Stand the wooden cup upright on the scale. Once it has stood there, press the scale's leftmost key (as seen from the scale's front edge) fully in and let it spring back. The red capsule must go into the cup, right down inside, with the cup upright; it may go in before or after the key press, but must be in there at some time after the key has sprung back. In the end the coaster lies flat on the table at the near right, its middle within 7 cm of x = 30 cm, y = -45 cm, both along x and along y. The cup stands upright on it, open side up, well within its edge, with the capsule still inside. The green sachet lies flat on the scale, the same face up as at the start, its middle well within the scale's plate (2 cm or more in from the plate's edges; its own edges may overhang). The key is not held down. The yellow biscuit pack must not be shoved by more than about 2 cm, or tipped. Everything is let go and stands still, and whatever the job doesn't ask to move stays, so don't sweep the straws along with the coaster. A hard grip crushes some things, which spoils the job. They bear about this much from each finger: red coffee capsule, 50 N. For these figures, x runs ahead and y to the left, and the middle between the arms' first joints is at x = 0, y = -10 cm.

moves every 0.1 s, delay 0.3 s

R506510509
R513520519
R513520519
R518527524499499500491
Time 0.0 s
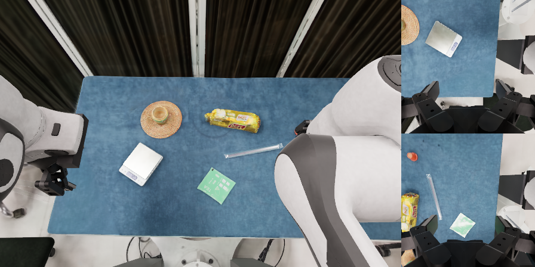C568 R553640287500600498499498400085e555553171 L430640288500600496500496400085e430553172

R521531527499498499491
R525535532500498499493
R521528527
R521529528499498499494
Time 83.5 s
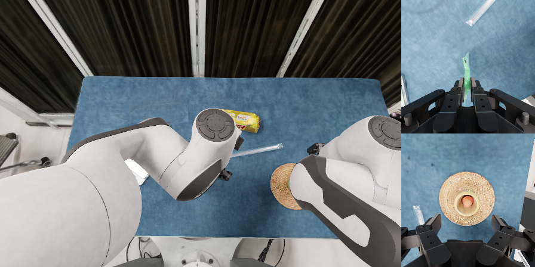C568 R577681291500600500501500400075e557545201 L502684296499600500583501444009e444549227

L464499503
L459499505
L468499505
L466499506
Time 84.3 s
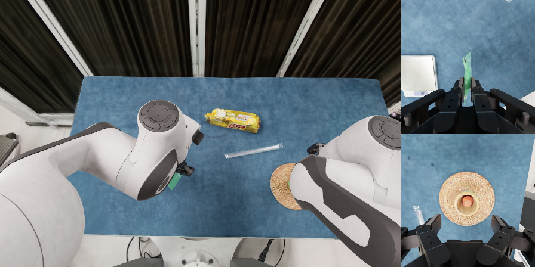C568 R577681291500600500501500400075e557545201 L478683298498600498583500444009e437546218

L469507516503501498491
L475507516503501498491
L471506521503502498491
L469505527502502498491
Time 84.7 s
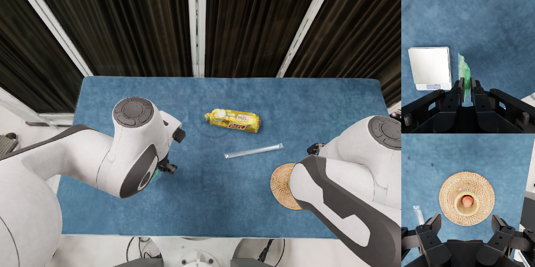C568 R577681291500600500501500400075e557545201 L467683300498600498583500444009e435546217

L475505525502502499491
L473509529
L471513532
L477513529502502500491
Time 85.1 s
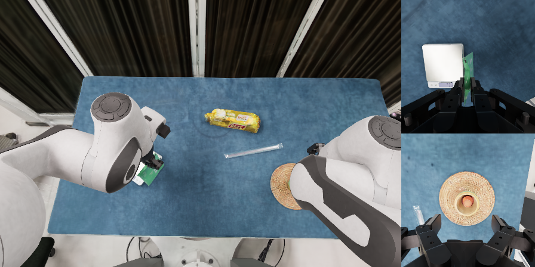C568 R577681291500600500501500400075e557545201 L457684304499600498583500444009e434546219

L477523529
L478531529502502500491
L484530525502503500491
L485533523502503500491
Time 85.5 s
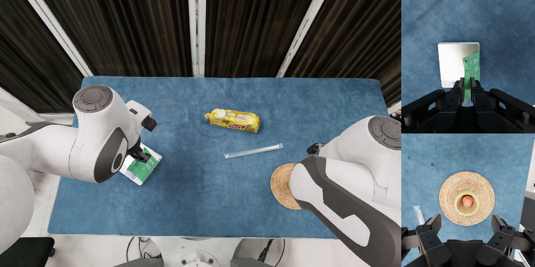C568 R577681291500600500501500400075e557545201 L449686309500600498583499445009e433547223

L488533522502503500491
L489531521
L492525519
L493522518
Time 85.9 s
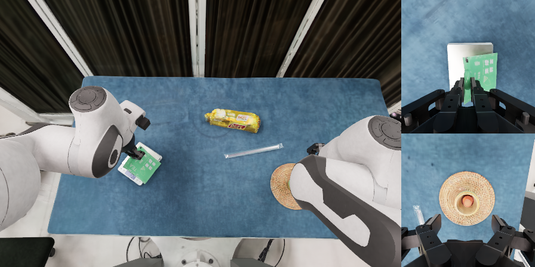C568 R577681291500600500501500400075e557545201 L444693313500600498583499444009e433549231

L494520517
L494518516
L494517515
L494516514
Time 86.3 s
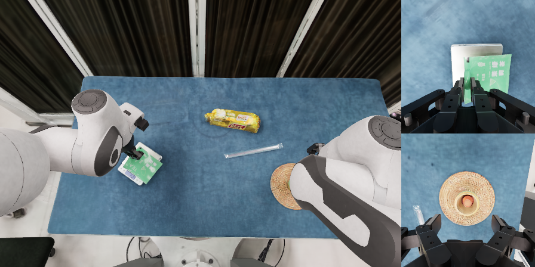C568 R577681291500600500501500400075e557545201 L443699314500600498583499444009e433551238

L495516514
L495516514
L495514514
L496512513
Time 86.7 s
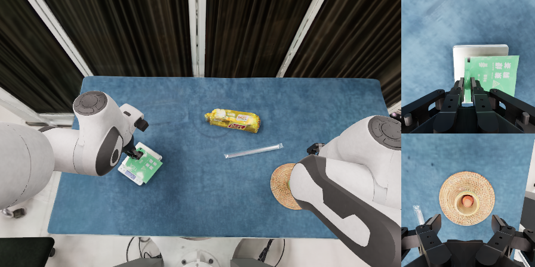C568 R577681291500600500501500400075e557545201 L442702315500600498583499444009e433553241

L496509513
L497507512
L497506512
L497506511
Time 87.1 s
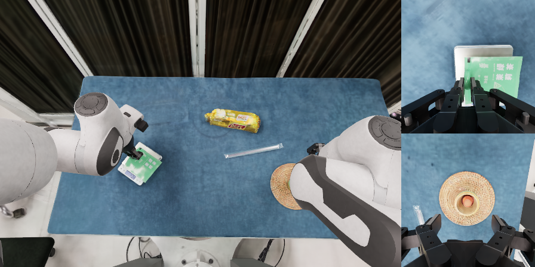C568 R577681291500600500501500400075e557545201 L441704316500600498583499444009e433554243

L497506511
L498506509
L499505506
L500503504
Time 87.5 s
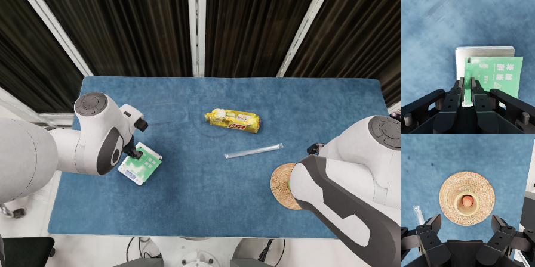C568 R577681291500600500501500400075e557545201 L441704317500600499582500443009e432554244

hold
hold
hold
L500498499
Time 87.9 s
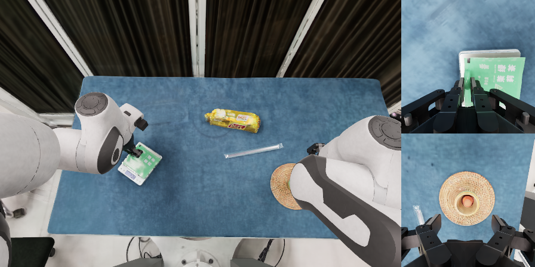C568 R577681291500600500501500400075e557545201 L440706319500600500582500442009e432555246

L500498498
L500498498
L500498498
L500498498
L500498498
L500498498
L500498498
L500498498
L500499498
L500499498
L500500498
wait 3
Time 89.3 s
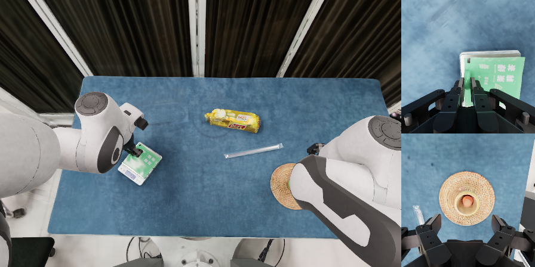C568 R577681291500600500501500400075e557545201 L440706319500600500582501442009e432555246

L500499500500499500521
L500499500500499500521
L500498500500499500520
L500498500499499500511
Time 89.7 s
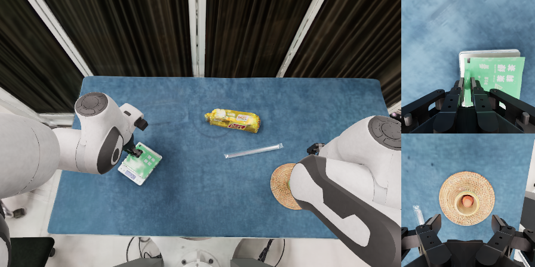C568 R577681291500600500501500400075e557545201 L440706319500600500582500442010e432555246

L500486500
L500474499
L500456499
L501442499
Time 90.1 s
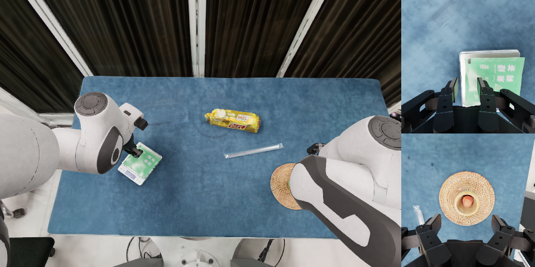C568 R577681291500600500501500400075e557545201 L440705319500600501582501442030e432554244

L501441498
L502445498
L503464497
L504482496
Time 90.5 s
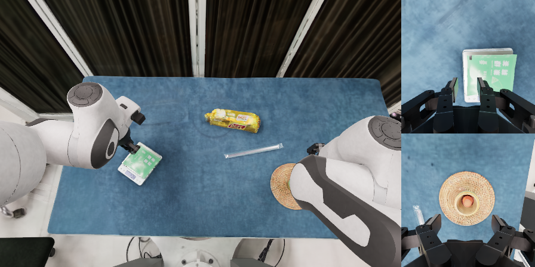C568 R577681291500600500501500400075e557545201 L439692319499600500582501442030e432551236

L505496496
L505503496
L505504497
L505503498
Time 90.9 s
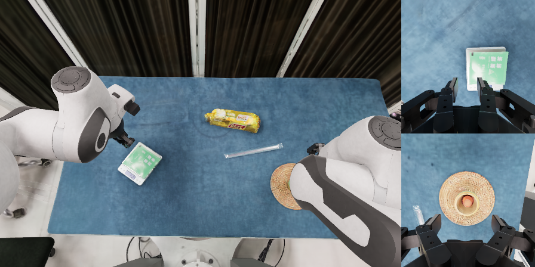C568 R577681291500600500501500400075e557545201 L439682319498600502582503443030e431548227

L505502500
L503502501
L502501502
L501501502
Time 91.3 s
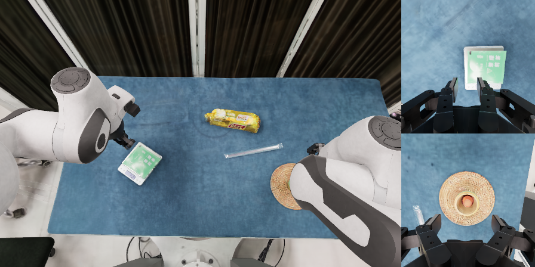C568 R577681291500600500501500400075e557545201 L440683318499600500582501443030e431548226

L500500503
L500500503
L500500503
hold
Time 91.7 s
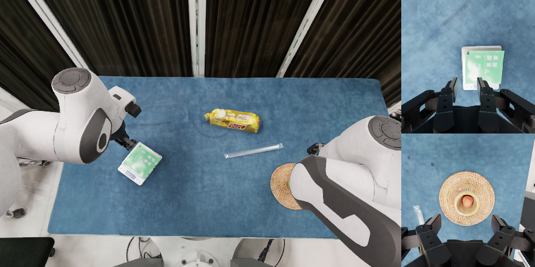C568 R577681291500600500501500400075e557545201 L440683318500600500582500443030e431548227

hold
hold
hold
hold
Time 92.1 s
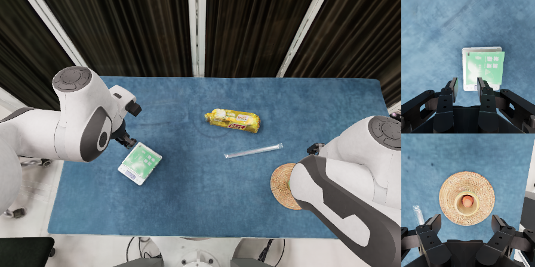C568 R577681291500600500501500400075e557545201 L441683319500600499582500443030e431548227

hold
hold
hold
hold
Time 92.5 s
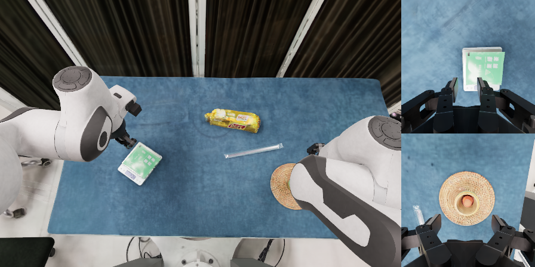C568 R577681291500600500501500400075e557545201 L440683319500600499582500443030e431548227

hold
hold
hold
hold
